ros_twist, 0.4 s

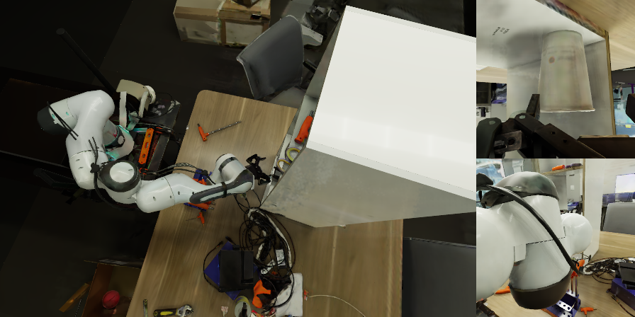R 741 98 114, 66 58 -48, -65 76 2, 82. Camera 681 -255 1271, -8 29 -95, 96 27 0

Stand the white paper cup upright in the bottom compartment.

twist: {linear: {x: -0.027, y: -0.007, z: 0.017}, angular: {x: -0.01, y: 0.00, z: 0.00}}
gripper: {position: 0.082}
